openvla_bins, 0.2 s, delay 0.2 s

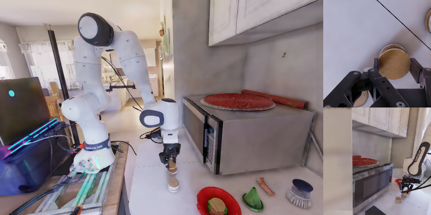R 49 295 683, 5 96 27, 71 -23 67, 50. Camera 523, -5 -96 -28

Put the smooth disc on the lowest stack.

128 130 128 128 128 128 102
